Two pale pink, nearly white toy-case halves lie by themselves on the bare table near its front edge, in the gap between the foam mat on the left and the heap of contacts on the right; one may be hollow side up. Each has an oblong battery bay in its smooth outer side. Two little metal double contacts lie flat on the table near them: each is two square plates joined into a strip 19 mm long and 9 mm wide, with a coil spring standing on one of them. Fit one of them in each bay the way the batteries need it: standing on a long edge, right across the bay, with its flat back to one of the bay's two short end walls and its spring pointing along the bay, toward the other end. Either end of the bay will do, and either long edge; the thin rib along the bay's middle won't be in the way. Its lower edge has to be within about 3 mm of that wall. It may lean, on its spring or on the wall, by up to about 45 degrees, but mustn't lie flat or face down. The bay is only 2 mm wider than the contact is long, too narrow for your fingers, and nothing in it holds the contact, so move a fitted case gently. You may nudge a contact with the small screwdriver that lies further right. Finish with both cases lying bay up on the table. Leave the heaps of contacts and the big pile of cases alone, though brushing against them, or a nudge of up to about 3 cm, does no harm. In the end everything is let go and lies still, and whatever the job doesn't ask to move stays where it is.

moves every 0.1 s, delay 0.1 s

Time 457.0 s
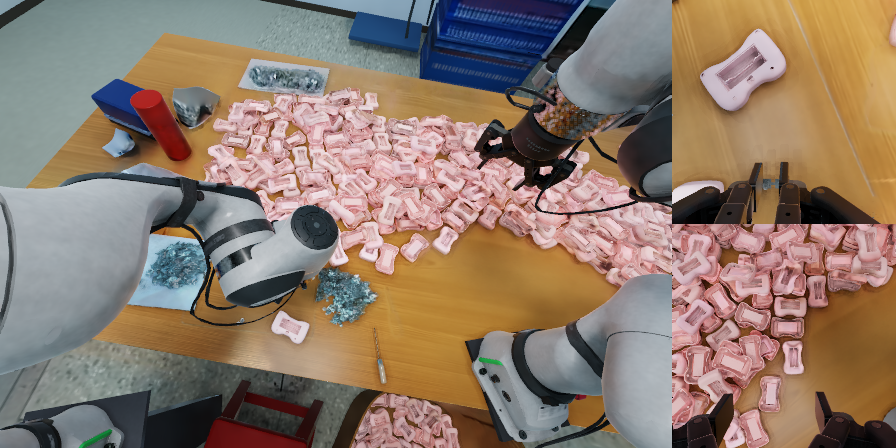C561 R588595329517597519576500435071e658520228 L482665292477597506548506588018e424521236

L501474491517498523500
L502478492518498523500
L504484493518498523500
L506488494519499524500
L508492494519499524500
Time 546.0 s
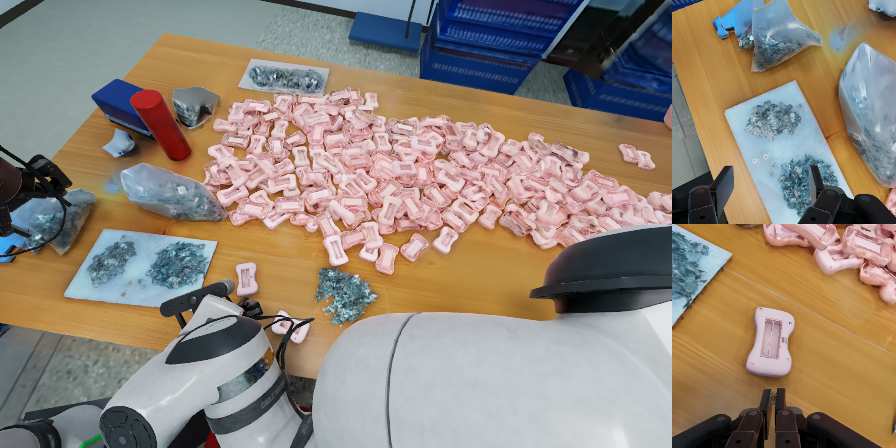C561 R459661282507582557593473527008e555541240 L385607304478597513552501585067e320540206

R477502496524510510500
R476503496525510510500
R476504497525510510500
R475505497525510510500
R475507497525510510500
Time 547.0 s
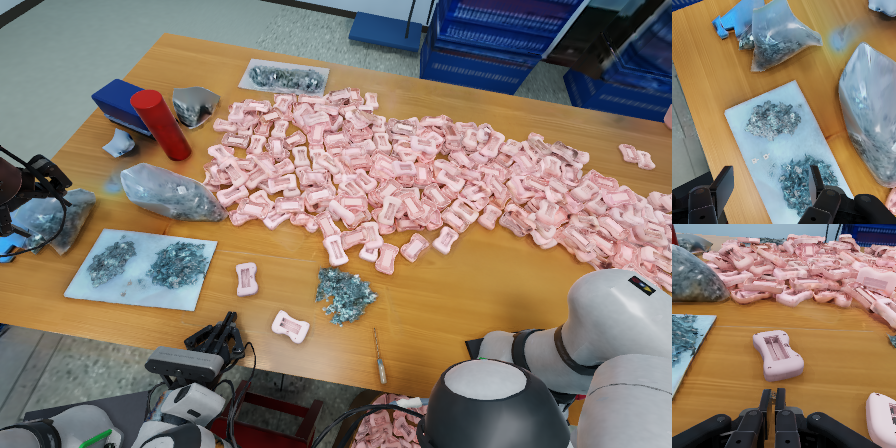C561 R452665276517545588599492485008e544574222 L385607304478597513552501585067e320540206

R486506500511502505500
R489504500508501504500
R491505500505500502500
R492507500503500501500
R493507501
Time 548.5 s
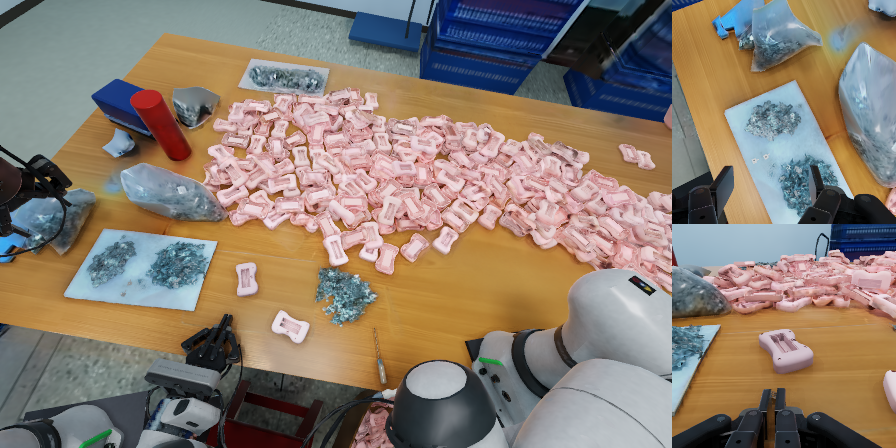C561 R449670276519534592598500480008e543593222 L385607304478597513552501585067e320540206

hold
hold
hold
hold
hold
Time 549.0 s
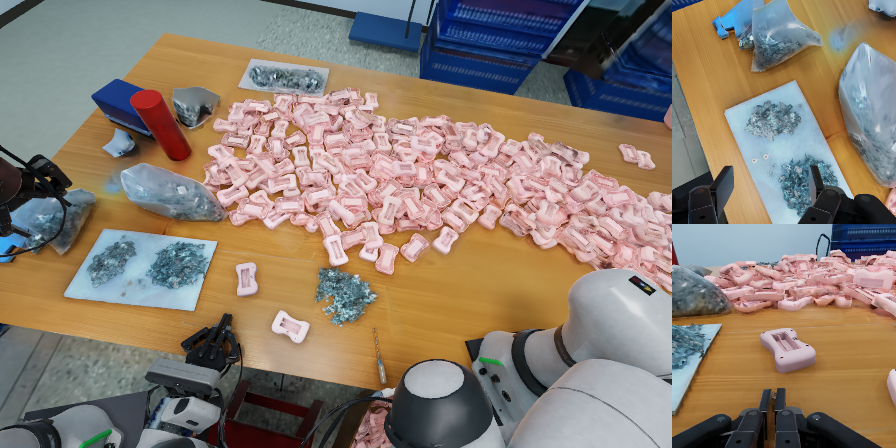C561 R449670276518534592598500481008e543594223 L385607304478597513552501585067e320540206

hold
hold
hold
hold
R500500500
R500501500
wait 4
R500500499500500500513
R500500499500500500513
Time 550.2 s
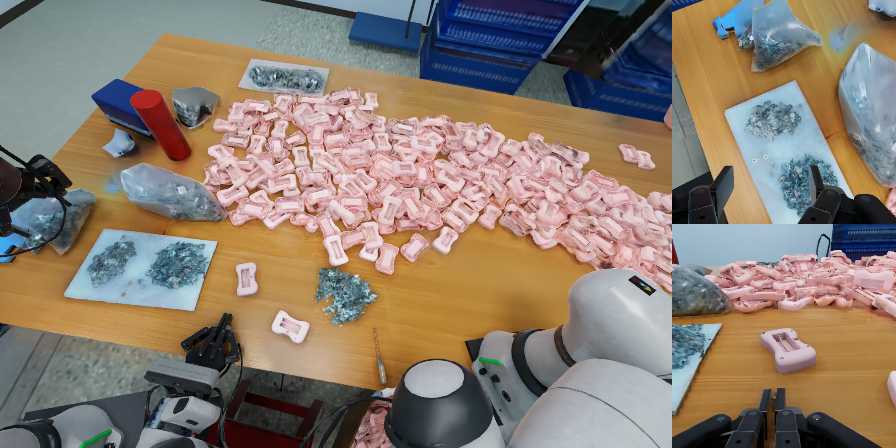C561 R449670276518534592598499481008e543594223 L385607304478597513552501585067e320540206

R500500499500500500513
hold
hold
hold
hold
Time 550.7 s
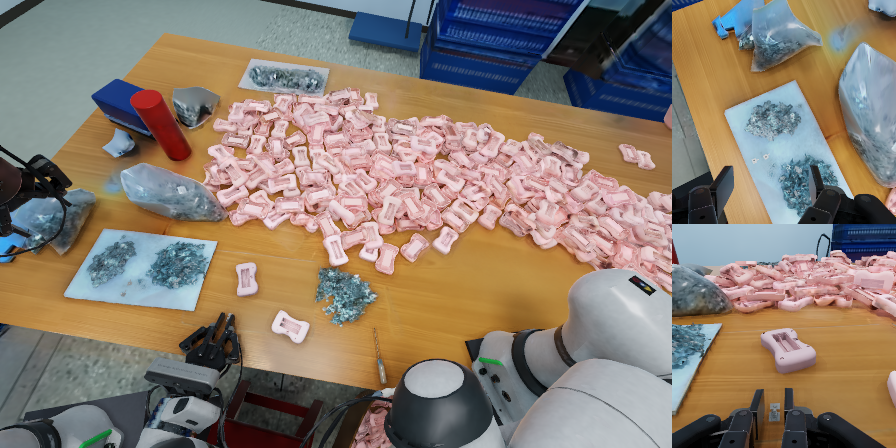C561 R448670276518534592598499481021e543594223 L385607304478597513552501585067e320540206

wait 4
R500495500
R500488500
R498476489
R497465477
R498468478
R500478483
R502490492
R503497499
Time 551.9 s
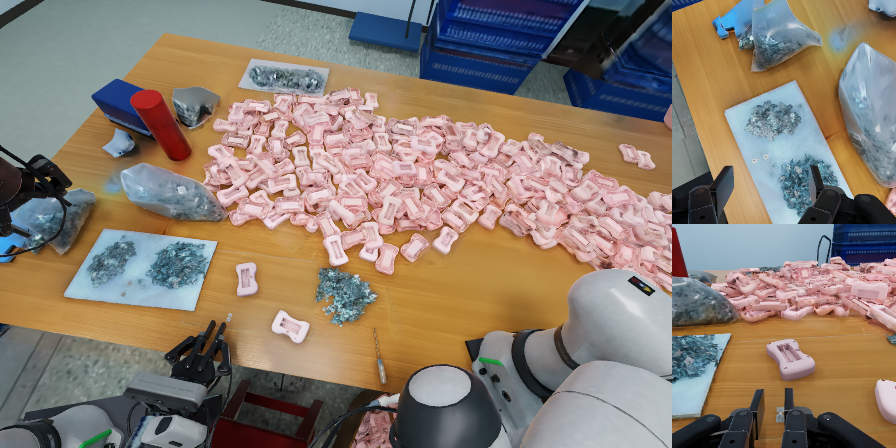C561 R447662270518534592598500481021e543592221 L385607304478597513552501585067e320540206

R503498501
R503498501
R503499501
R502499501
R502499501
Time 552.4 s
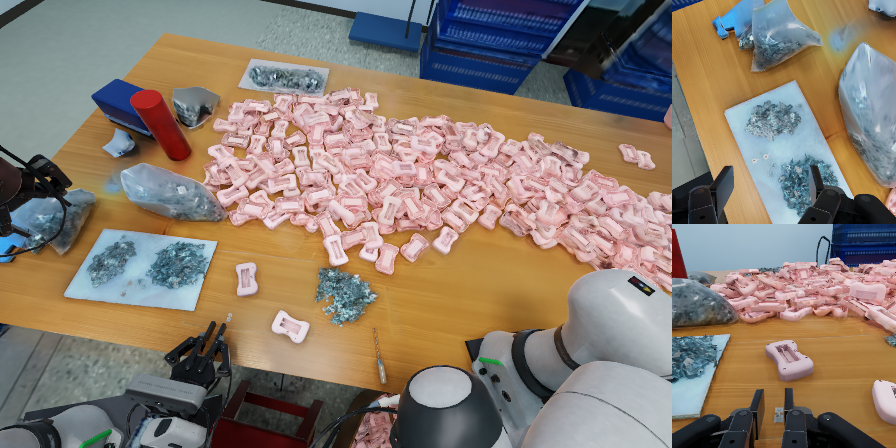C561 R447662270518534592598499481021e543591221 L385607304478597513552501585067e320540206

R502499501
R502499501
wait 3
R500498499
hold
hold
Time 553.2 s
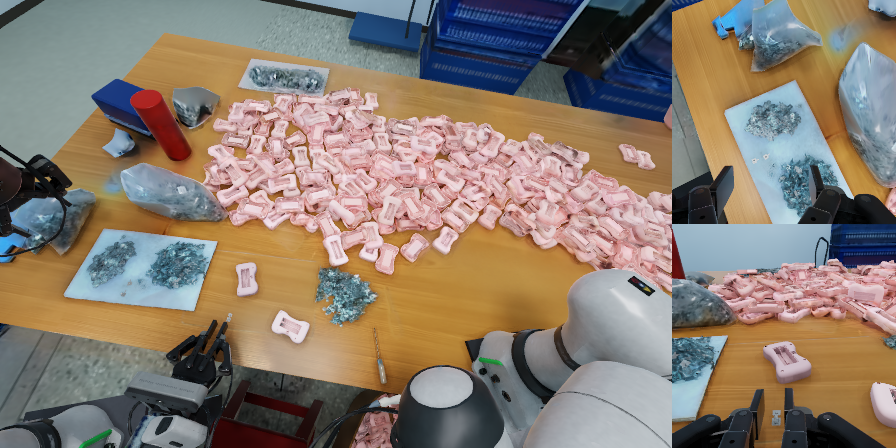C561 R448661271519534592598499480021e543591221 L385607304478597513552501585067e320540206

hold
hold
R499501500
R498501501
hold
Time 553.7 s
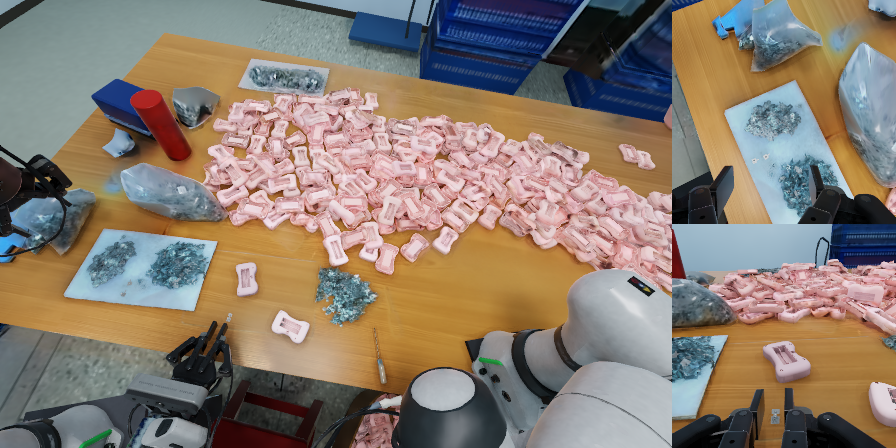C561 R448661270519534592598499481021e543590220 L385607304478597513552501585067e320540206

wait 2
R499494501498498500508
R499489501496495498508
R500483502493492496508
R503477501491489493500
R506476501489485490500
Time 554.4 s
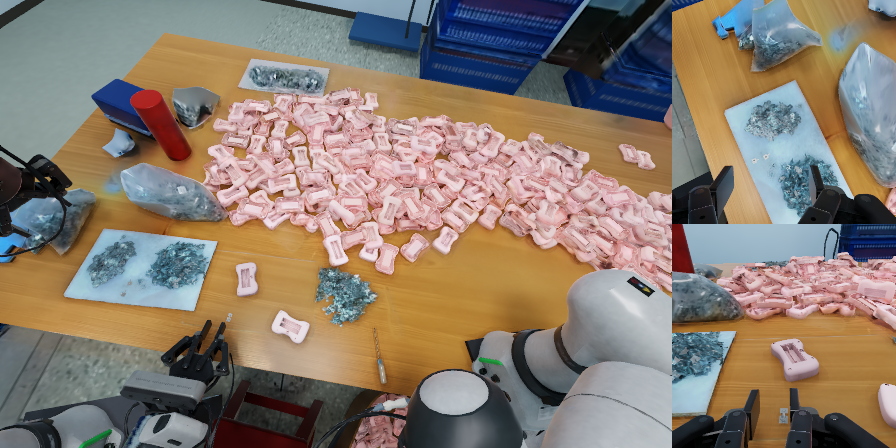C561 R445659271513540591599497487029e545581220 L385607304478597513552501585067e320540206

R509478501487482488500
R511483501486480487500
R512487502485480486500
R512490503485479486500
R509492504484479487500
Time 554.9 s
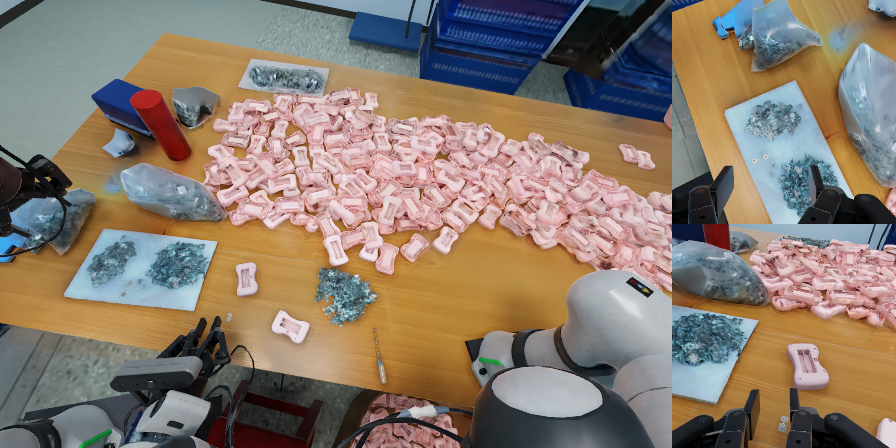C561 R445654271500553585599486509029e549560221 L385607304478597513552501585067e320540206

R507494506484479487500
R505495508484479487500
R503496509485479488500
R502497509485479489500
R501499509485479489500
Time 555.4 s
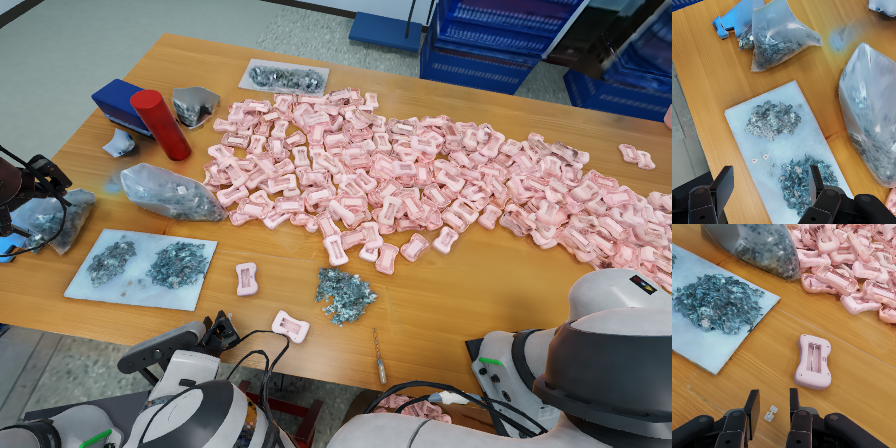C561 R446654273490571570590476537029e555544229 L385607304478597513552501585067e320540206

R500501508485479489500
R500503506485479489500
R500504505484480489500
R500505504484480489500
R499506503484480489500
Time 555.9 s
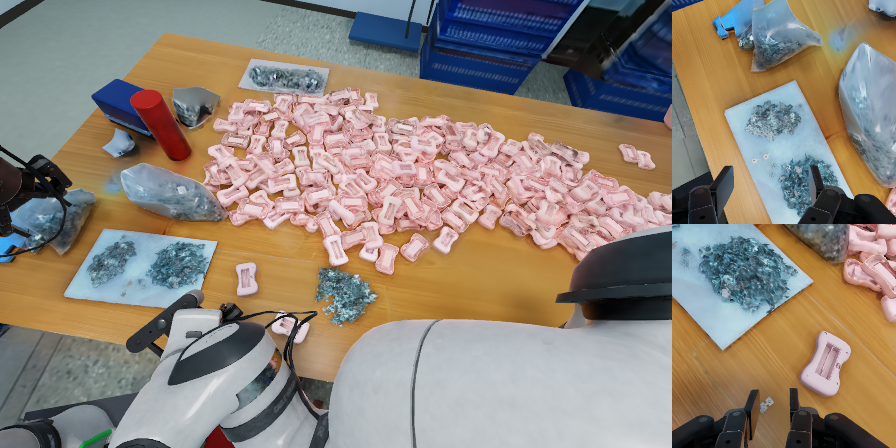C561 R447657275485584551573475563029e558537241 L385607304478597513552501585067e320540206

R498506503484480489500
R497507502484480489500
R496507502484480490500
R495508502484480490500
R493507503484480490500
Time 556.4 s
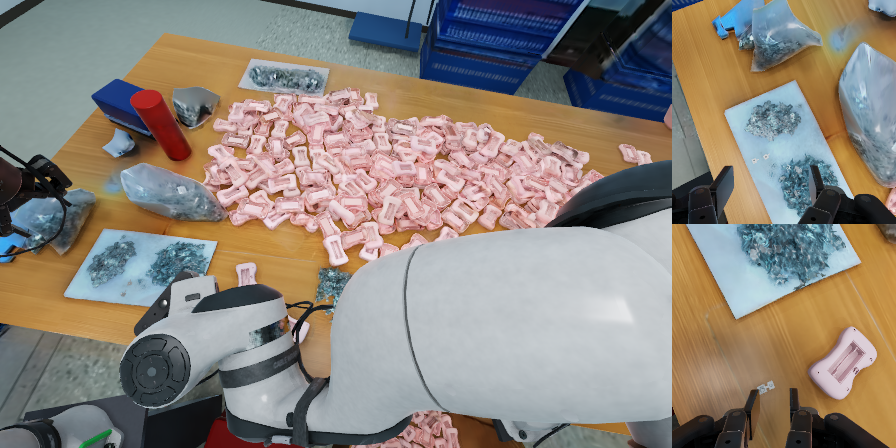C561 R449661275488596527549482585029e558535253 L385607304478597513552501585067e320540206

R491507503485481491500
R489506504488486493500
R487508503489488493500
R486511502490488493500
R486509502492491494500
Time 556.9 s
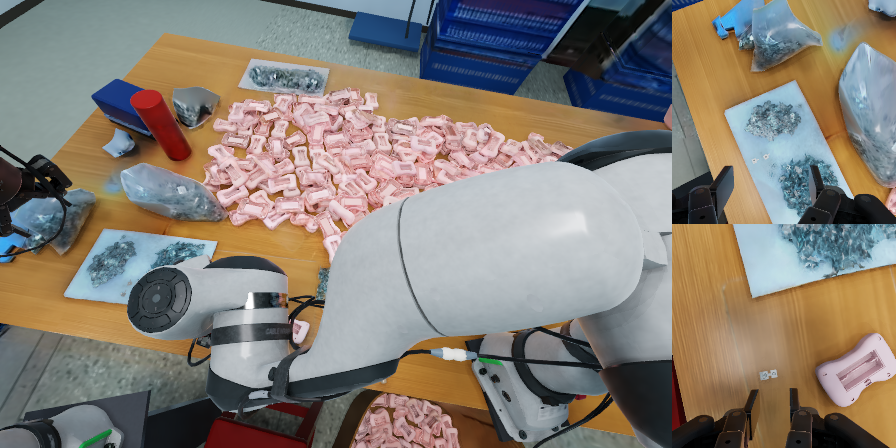C561 R451663275493599512531491594029e559537261 L385607304478597513552501585067e320540206

R485508503492492495500
R486507503492493496500
R486506503492493496500
R487504504493494497500
R487503504495496498500
